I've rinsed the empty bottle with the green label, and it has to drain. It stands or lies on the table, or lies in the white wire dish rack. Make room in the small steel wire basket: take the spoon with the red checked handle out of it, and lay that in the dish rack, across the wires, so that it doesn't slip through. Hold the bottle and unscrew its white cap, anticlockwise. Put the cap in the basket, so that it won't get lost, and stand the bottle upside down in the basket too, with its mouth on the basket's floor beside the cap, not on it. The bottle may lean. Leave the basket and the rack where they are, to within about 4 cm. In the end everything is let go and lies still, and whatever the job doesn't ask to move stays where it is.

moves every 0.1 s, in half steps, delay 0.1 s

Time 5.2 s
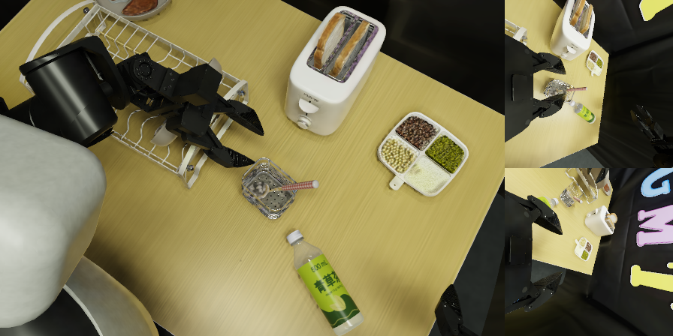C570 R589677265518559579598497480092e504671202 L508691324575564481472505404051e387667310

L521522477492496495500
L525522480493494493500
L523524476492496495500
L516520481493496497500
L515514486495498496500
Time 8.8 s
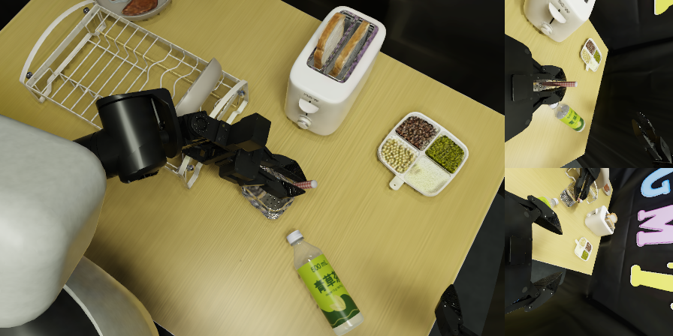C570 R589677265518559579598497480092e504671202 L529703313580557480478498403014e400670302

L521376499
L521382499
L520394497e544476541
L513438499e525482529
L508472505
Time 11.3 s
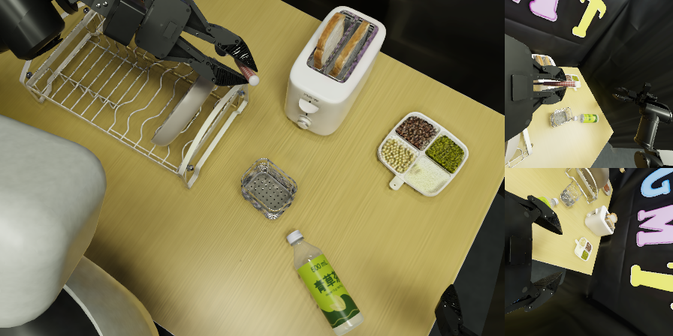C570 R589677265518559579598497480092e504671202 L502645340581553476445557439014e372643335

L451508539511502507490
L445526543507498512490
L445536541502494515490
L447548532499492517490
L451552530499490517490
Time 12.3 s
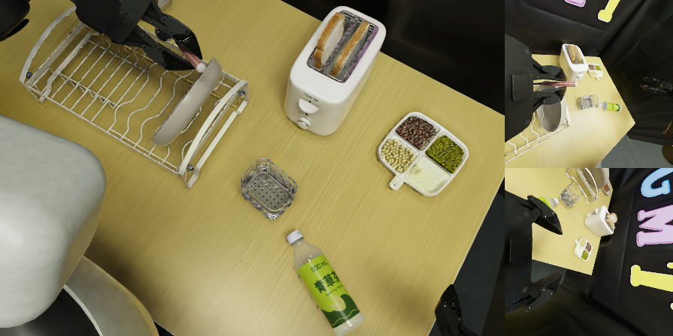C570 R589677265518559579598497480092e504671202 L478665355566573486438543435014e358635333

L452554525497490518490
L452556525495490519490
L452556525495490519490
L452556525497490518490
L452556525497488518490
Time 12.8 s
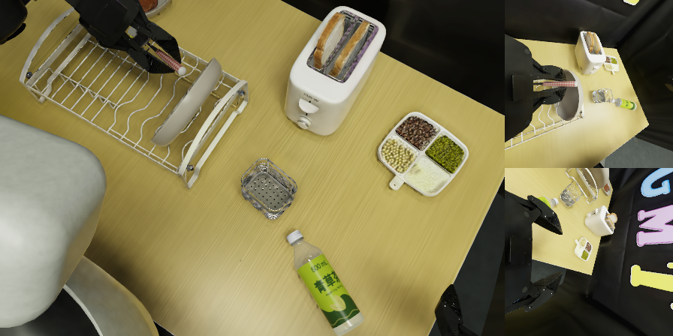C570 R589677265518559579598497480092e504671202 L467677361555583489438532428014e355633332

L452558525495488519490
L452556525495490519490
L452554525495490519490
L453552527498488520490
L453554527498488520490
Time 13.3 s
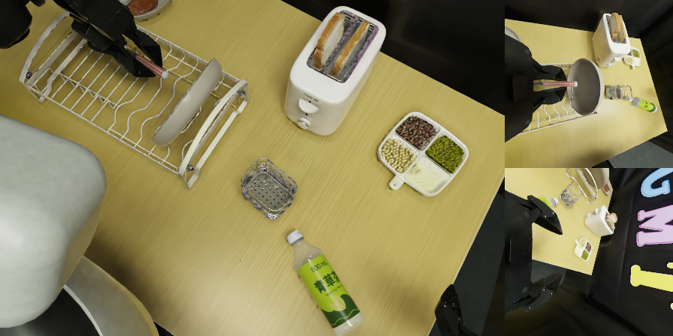C570 R589677265518559579598497480092e504671202 L456691367542591492441520422014e354633332

L454552524497490518490
L455552526496490517490
L455552526496490517490
L456556524497490518490
L463556520496490517490e515520498
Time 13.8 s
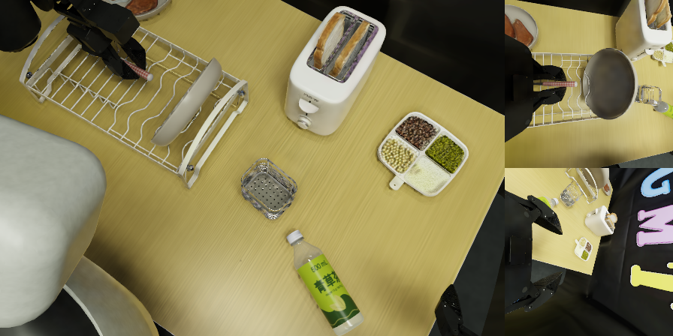C570 R589677265518559579598497480092e504671202 L444704373527596493446509417014e355634332

L479536508496494509490
L488534503
L490540504499498503490
L489544502
L493532500
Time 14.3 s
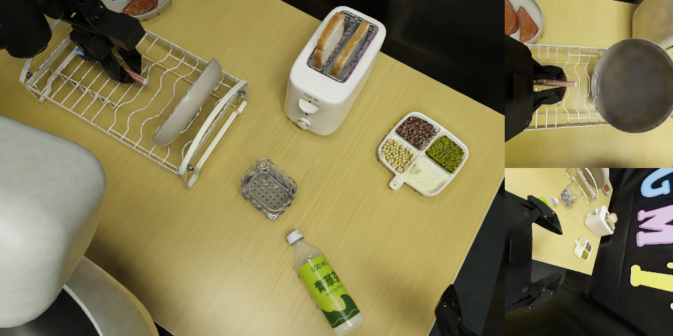C570 R589677265518559579598497480092e504671202 L441714375523597493448506415014e357637332

L493526500
L496524498
L498522497
L496518498
L497514499
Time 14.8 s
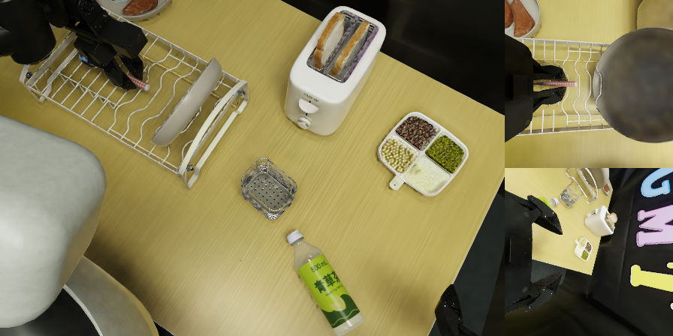C570 R589677265518559579598497480092e504671202 L440718375523597493448506415014e358639331

L497514499
L499516498
L496516498
L496510498
L497506499
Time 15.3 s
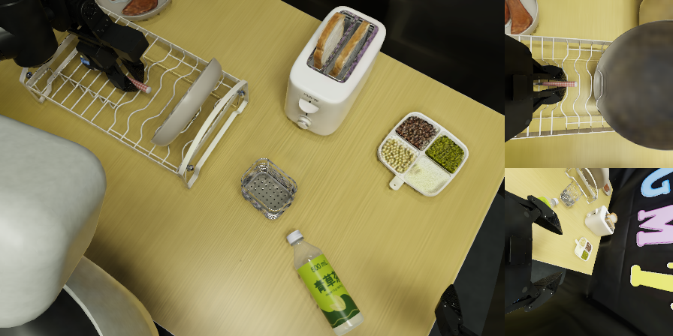C570 R589677265518559579598497480092e504671202 L440721375523597493448506415014e359639331

L499504498499498503522
L499502498499498503522
L502500499500500500519
L500498500500500500508
hold
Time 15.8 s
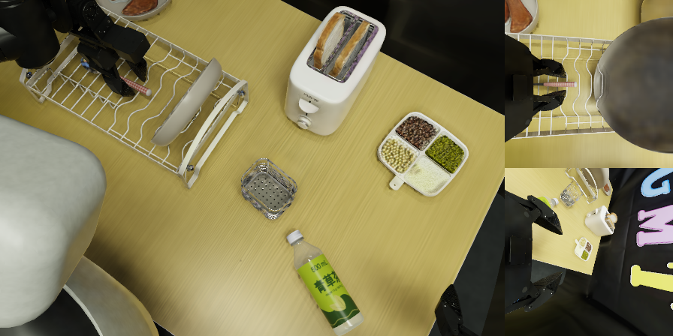C570 R589677265518559579598497480092e504671201 L440721375522597493448505415034e359640331

hold
hold
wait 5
R488514503492492498500e498498485
R451556512472472493500e496488448
R395610516453446489500e492474406
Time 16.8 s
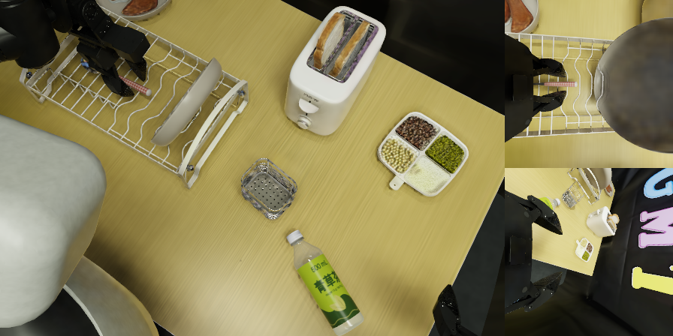C570 R586681266513565575599493488092e504669196 L440721375522597492449505414035e359640331

R338654503441426492500e488458381
R298670476442418501500e489446380
R299650455454426509500e489444399
R352600455471452511500e491458433
R432544474489480505500e496480470
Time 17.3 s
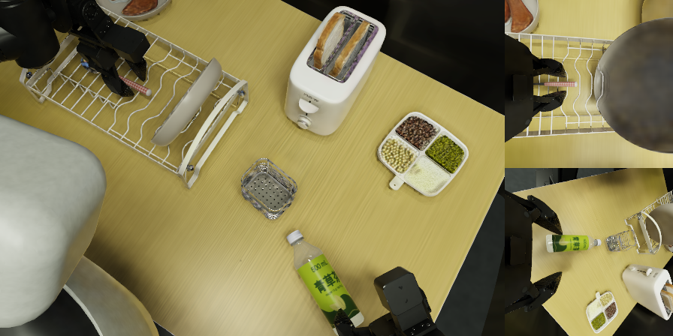C570 R545715261478589540587500548092e502661175 L440721375522597492449505414035e359640331

R482510494
hold
hold
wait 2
R500506500
R498514501
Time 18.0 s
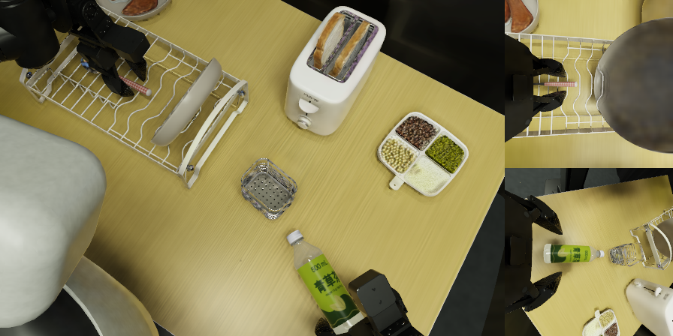C570 R543716261478589539586499550092e502658172 L440721375522597492449505414035e359640331

R497524502
R497528502e510494494
R497528502498502501500e510494494
R494526499
R493528500
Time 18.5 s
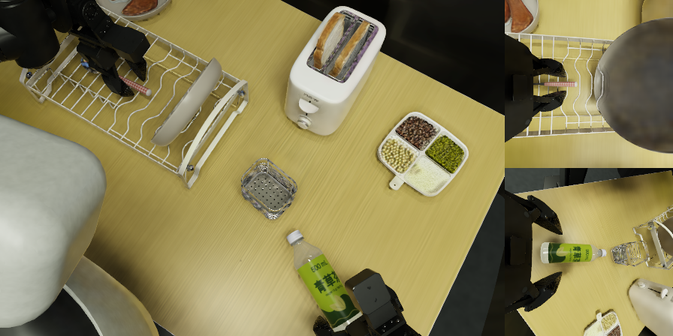C570 R542722262478589539587500550092e502658171 L440721375522597492449505414035e359640331

R497528502
R497526502
R498526504
R498526504
R495526503501502502500
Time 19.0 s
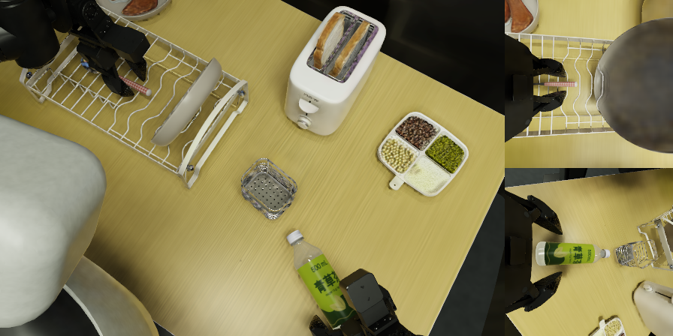C570 R542728262478589539587500550092e502659172 L440721375522597492449505414035e359640331

R495526503
R495528503
R498524504
R497520502
R497512502
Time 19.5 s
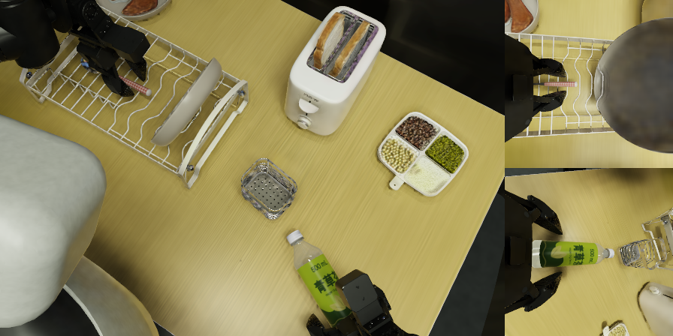C570 R541734263478589539587500549092e501660173 L440721375522597492449505414035e359640331

R497504502
R498500501500502500460
R498500501500502500460
R498500501500500500460
R498502501500500500460
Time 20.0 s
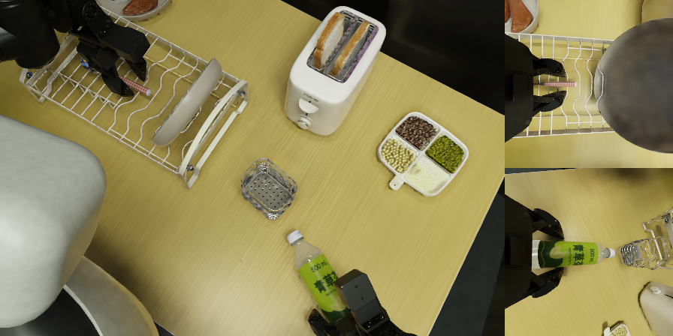C570 R541735263478589539587500548061e501660174 L440721375522597492449505414035e359640331

R498502501500500500460
R500502500500500500460
R499502498500500500460
R499494498
R499486498
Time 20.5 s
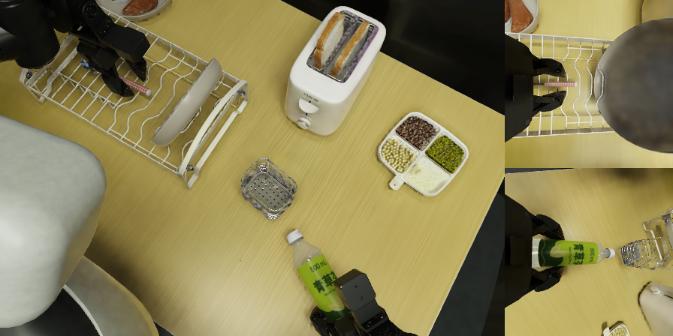C570 R541735263478589539587500548061e501660173 L440721375522597492449505414035e359640331

R500474500
R504470500
R506468501
R506470499
R506468499
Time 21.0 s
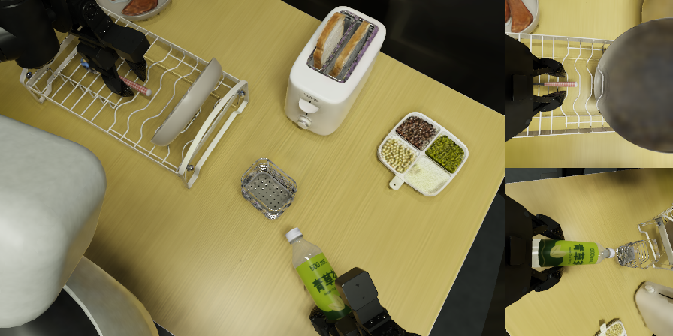C570 R540728263478589539587500549061e501659173 L440721375522597492449505414035e359640331

R506468499
R504468500
R504470500
R504472500
R506474499
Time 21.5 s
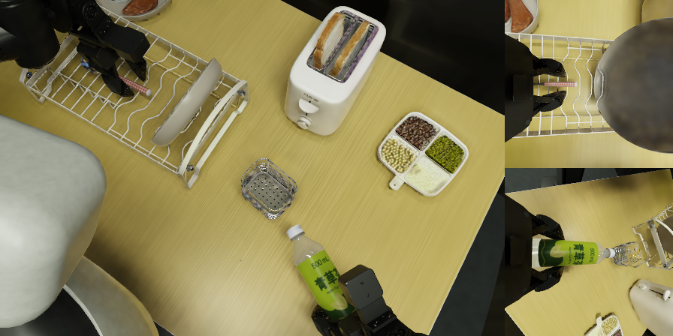C570 R540722263478589539587501548061e501659172 L440721375522597492449505414035e359640331

R506484499
R505492497
R503496498
R503496498
R503496498
R503496498
hold
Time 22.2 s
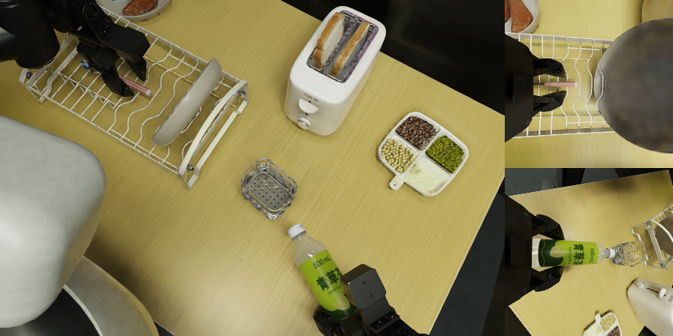C570 R541720263478589539587500548061e504659173 L440721375522597492449505414035e359640331

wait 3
R515472543511492491490e516504511
R542392641539472469490e553512536
R551284736573452443490e590516567
R529338661550468460490e563510548
R501308647554466458490e569502551
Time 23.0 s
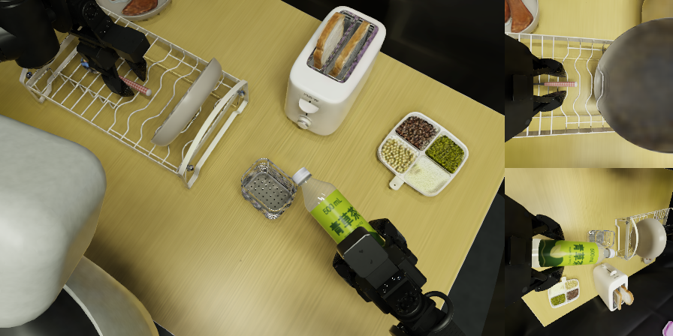C570 R549691294490576564570460559061e514660180 L440721375522597492449505414035e359640331

R473262658566456450490e582494560
R476324602546470465490e558494544
R479408546523484481490e529496524
R486458523511492491490e515498512
R493478511505496497490
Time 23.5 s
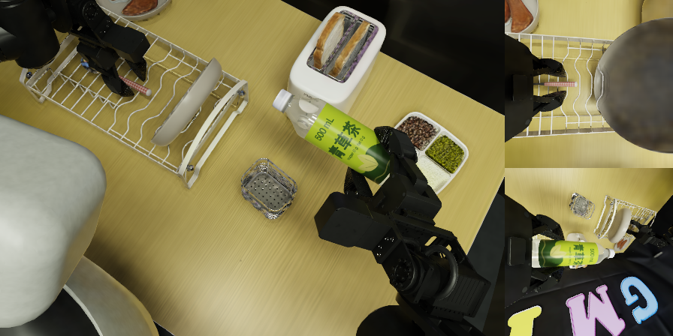C570 R544656316490554584541426553061e525660188 L440721375522597492449505414035e359640331

R497498502
hold
hold
L497472502
L495444503
L512416504506508491525
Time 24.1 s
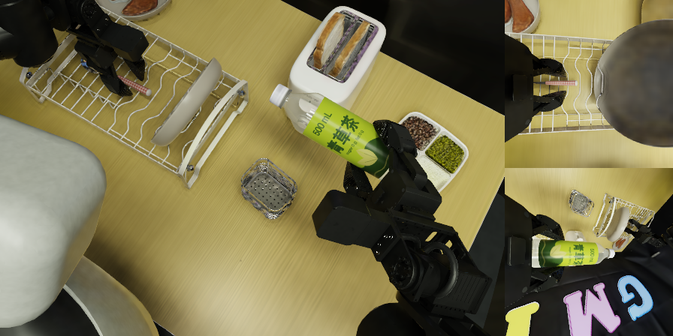C570 R544656316489554584542426553061e526659189 L439716375522597492449504414035e357638331

L527406498510514487525
L543412490515520482519
L557424482516524476507
L561430477516526476500
L557430479516524476500
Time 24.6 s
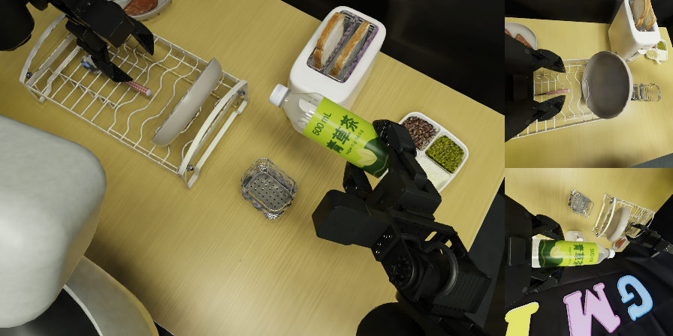C570 R544656316489554584542426553061e526659189 L451695372537593498437524427059e352632331

L560428479518524475500
L558428480518524475500
L560428479518526475500e500506496
L560430479519526477500e505512497
L564430477516524476500
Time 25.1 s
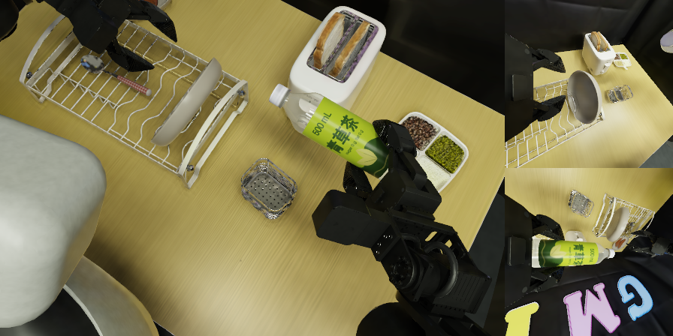C570 R544656316489554584542426553061e526659189 L467676368557582502430550448059e351630331

L563428480515524474500
L561428481517524473500
L556436480517524473500
L551448476514524473500
L546456476512524474500
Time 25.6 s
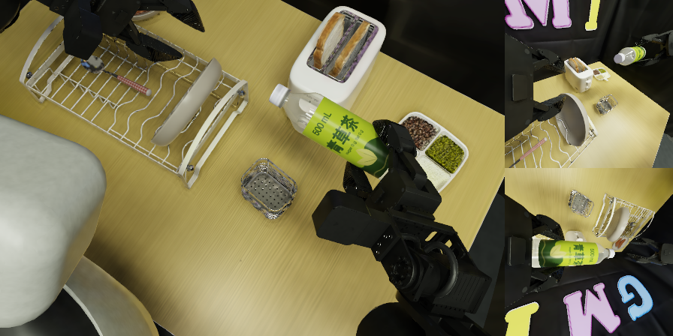C570 R544656316489554584542426553061e526659189 L482660361575566497436571472059e354633332

L539470471510524475500
L535478469509524473500
L530488465507526472500
L527492464505526474500
L528492466505524474500
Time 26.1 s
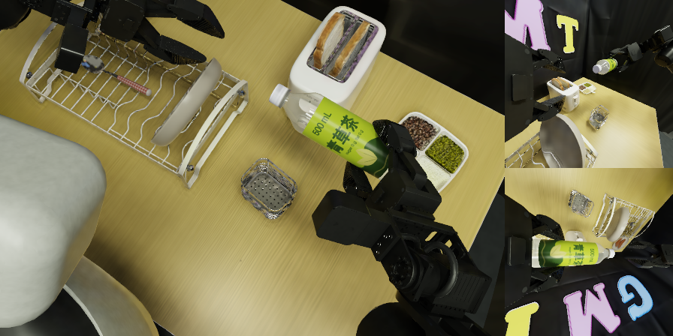C570 R544656316489554584542426553061e526659189 L490653352587547483451587494059e358637332

L531488467507524472500
L530488465507524472500
L530488465507524472500
L530486465507526472500e563534503
L531486467505526474500e570532506
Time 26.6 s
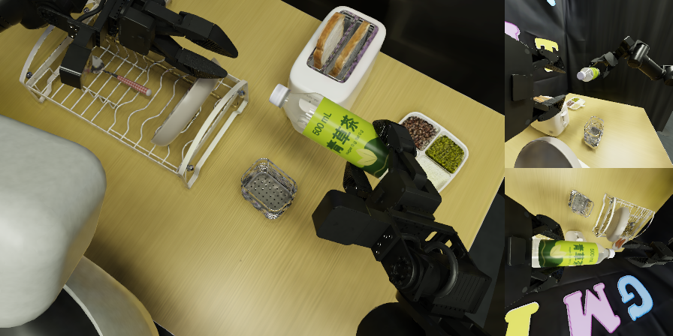C570 R544656316489554584542426553061e526659189 L498650342590527465475596510059e369644332

L536484466505524474500
L537484465507524472500
L541490468503516482500
L540496478500506493500
L534500479
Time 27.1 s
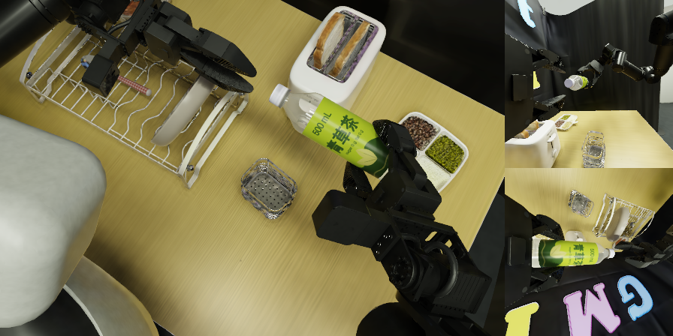C570 R544656316489554584542426553061e526659189 L507648334586514451494598517059e384649333

L526500484499502498500
L519500486
L517502490
L515502491
L514500492
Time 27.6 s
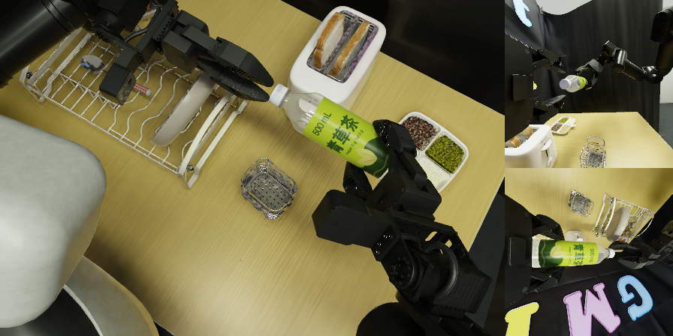C570 R544656316489554584542426553061e526659189 L511648331586513451495599516059e388650333

L512502493
L512502493
L512500493
L510500494
L507500496
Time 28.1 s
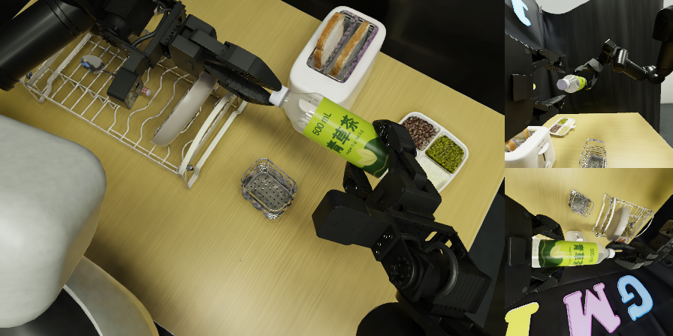C570 R544656316489554584542426553061e526659189 L514648330586513451495599516059e390651332

L503500498
hold
hold
L501500502499500498483
L501500506500500500483
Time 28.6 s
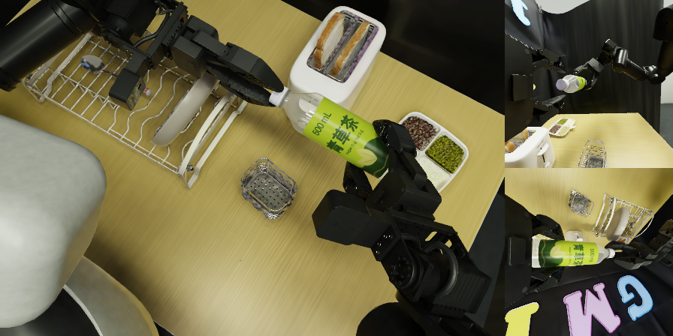C570 R544656316489554584542426553061e526659189 L514649329586513450495599516056e390651332

L501500506500500500460
L499500503500500500460
L500502500500500500463
L500500500499500498471
L500500500499500498471
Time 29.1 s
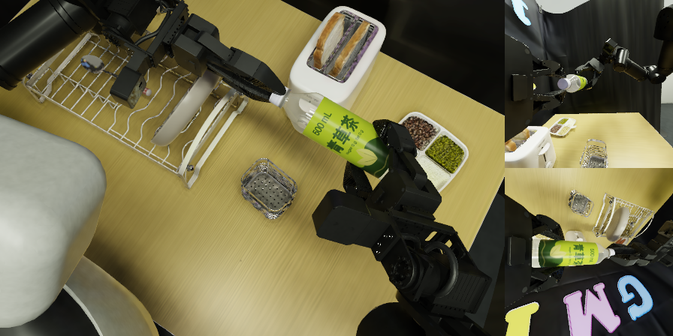C570 R544656316489554584542426553061e526659189 L515649330586513451495598517030e391651333

L499500498500500500471
hold
hold
L500498500467496518490
L500500500460494522490
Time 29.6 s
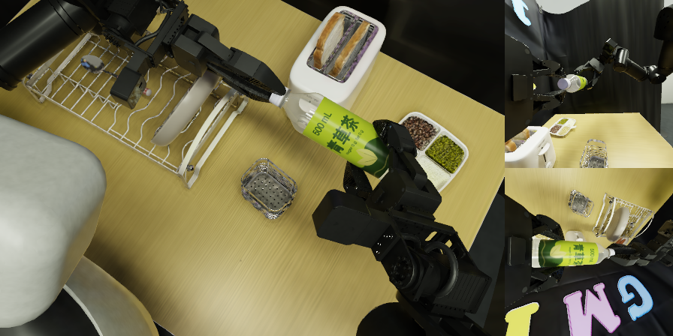C570 R544655316489553584542426552061e526659189 L514648330586513451490599507030e389651332

L499504498443492533490
L497502499419488548490
L496504498409488554490
L495504496409488554490
L495502496409488554490
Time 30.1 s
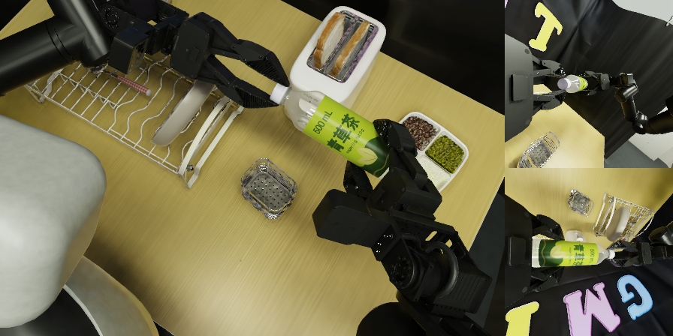C570 R544655316489553584542426552061e526659189 L515648331586512451456567440030e382652331

L493500497410488553490e482504490
L494498499410488553490e496506493
L496494498409486551490
L499492498411488550490
R497496502 L491490501451494528490
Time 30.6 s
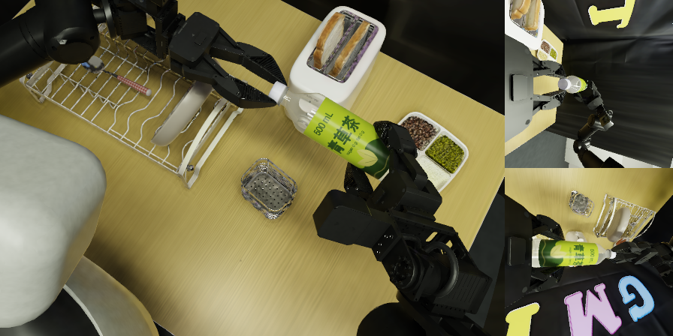C570 R544656316490554583542426553061e526659189 L513649331586512451455474414030e379651330

R497496502 L485490507490500506490
L481494512
L482496513e491502496
L483496510e492504495
L488496507
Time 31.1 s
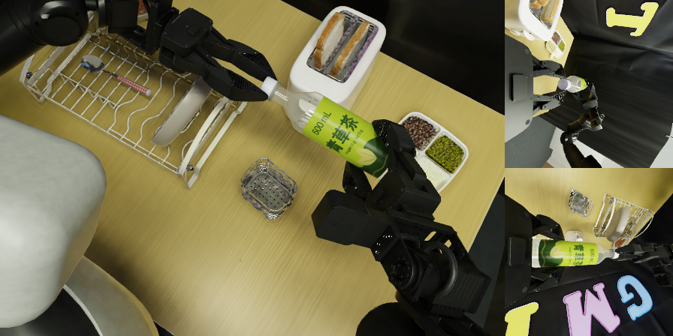C570 R544656316489553584542426553061e526659189 L510648333586513451456469416030e379651331

L490498506
L489498505
L489498505
L489498505
L492498502
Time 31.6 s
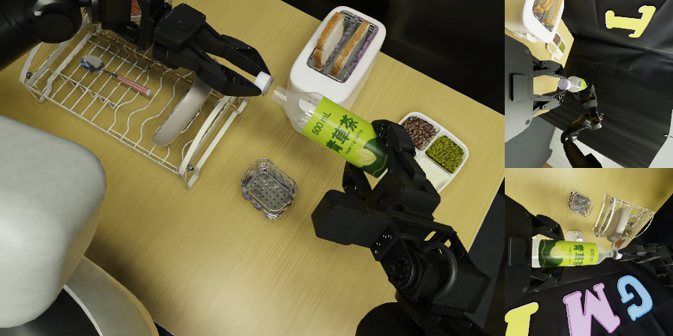C570 R544656316489554584542426553061e526659189 L507647334586513451456469416030e378650330

hold
hold
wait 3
L490512495508508502490
L477524489518514503490
L469532488526518505490
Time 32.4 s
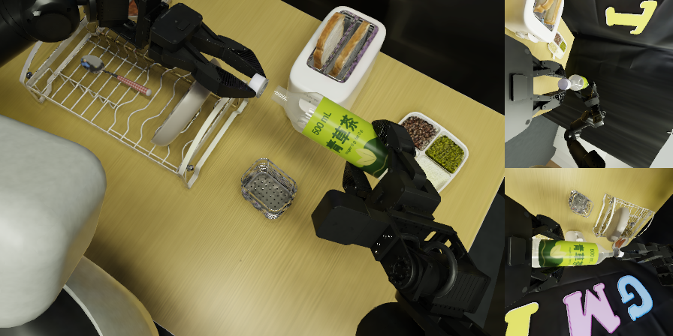C570 R544656316489554584542426553061e526659189 L505650333583516447452474416030e376649331

L466536483531522504490
L466536483531524504490
L465538482530524507490
L464538484532524506490
L464536484531524504490
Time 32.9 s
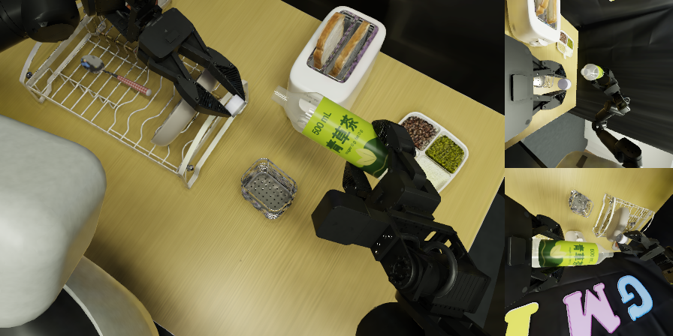C570 R544656316489554584542426553061e526659189 L495659329570536438435494424030e372643335

L466536483529522506490
L465536482531524504490
L463536483531524504490
L463538483531524504490
L463536483531524504490
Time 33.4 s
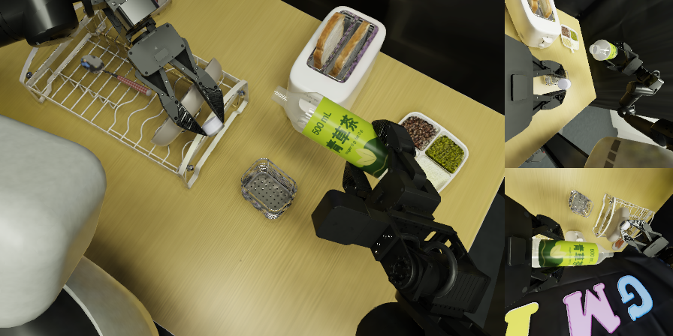C570 R544656316489554584542426553061e526659189 L486669325555556438421511440030e369639337

L463536483531524504490
L464536484532524506490
L463536483530524507490e493496500
L465534482529524506490e492498498
L465536482528524504490
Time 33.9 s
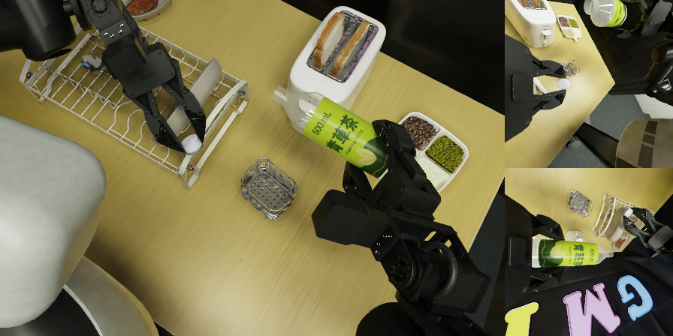C570 R544656316489554584542426553061e526659189 L477678321539575447409520463030e367637337

L465536482531524504490
L471534483531524504490
L485530483530526503490
L499532487529526501490
L520528487528528499490
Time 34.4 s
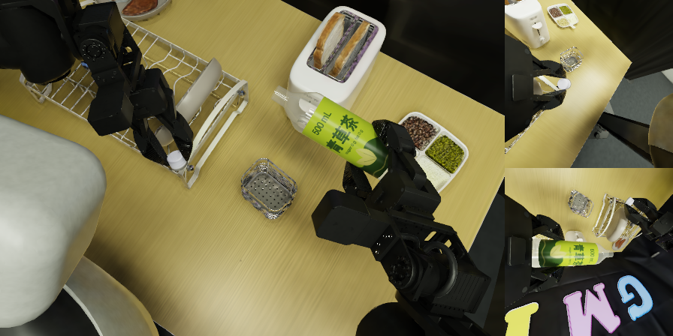C570 R544656316489554584542426553061e526659189 L471688318526589463403524490030e369636338

L533524489526528500490
L548522494527528498490
L557522498527528498490
L561524496527528498490
L563522496526528496490
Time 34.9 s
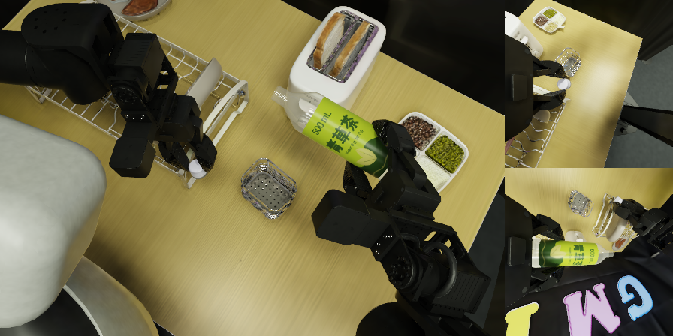C570 R544656316489554584542426553061e526659189 L482694317520596480405524520030e383640340

L561522496525530499490
L560522498527528498490
L563522499527528498490e574486509
L559522497525528499490e571480508
L536512501518516498490
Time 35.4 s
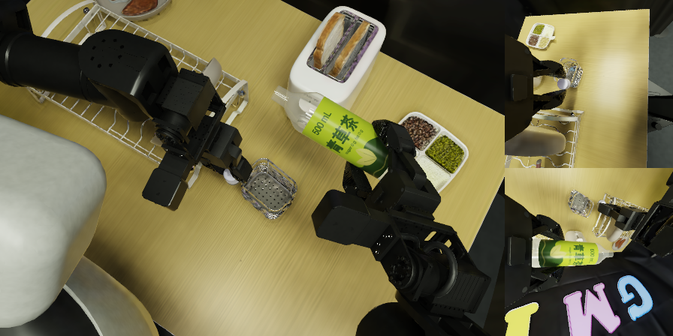C570 R544656316489554584542426553061e526659189 L497700317520598498415518549030e400640341

L531512500513514499490
L534514502516516499490
L535512500516516499490
L526508500511512498490
L522506501509508499490
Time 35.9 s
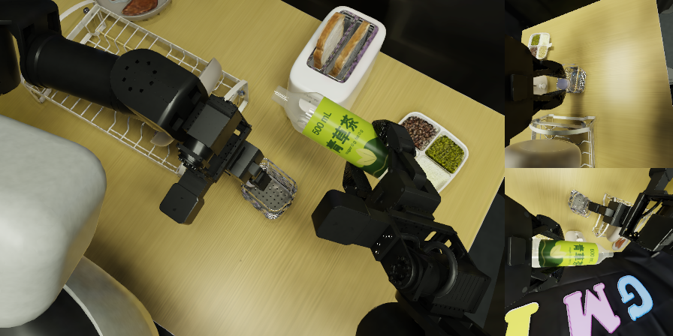C570 R544656316489554584542426553061e526659189 L504703316521598507422513561030e410638341

L518504503509506499490
L516504499506506499490e519486505
L515504502506506499490e517484504
L512504504507506500490
L513504502506506501490
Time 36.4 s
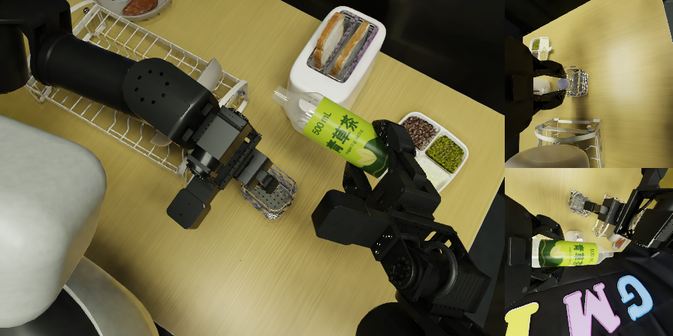C570 R544656316489554584542426553061e526659189 L507704316522597511425509566030e414636341

L514502503506506499490
L511500503
L506500501
L504500500
L504500502
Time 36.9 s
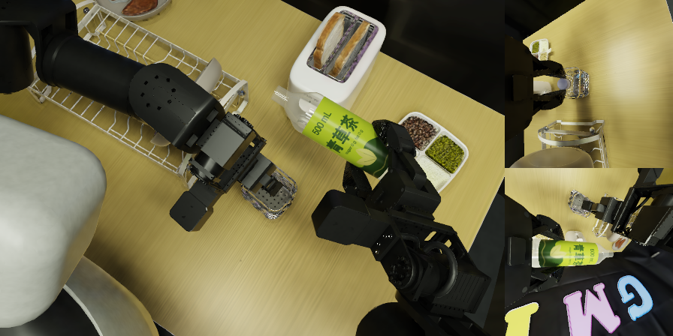C570 R544656316489554584542426553061e526659189 L509704316523596513427508568030e416636340

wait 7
L504514500
L510530501
L510546501
L508554502
L507556503
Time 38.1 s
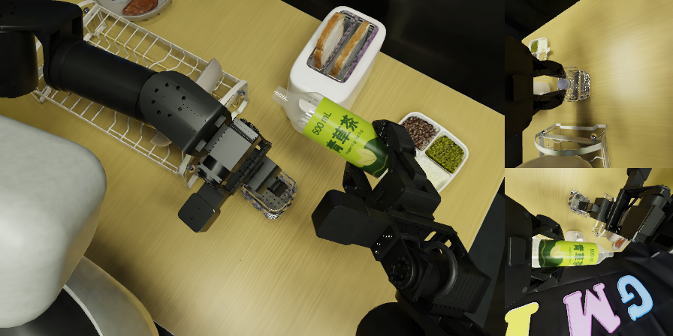C570 R544656316489554584542426553061e526659189 L512712317524596514427508568030e418637339

L507552503
L503534501
L500530500
L503530501
L503532501
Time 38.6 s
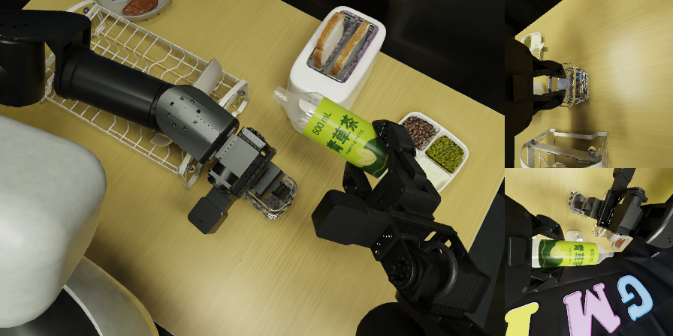C570 R544656316489554584542426553061e526659189 L514721319523596514427508568030e420639337

L502524499
L500520500
L499518498
L501516497
L501514497
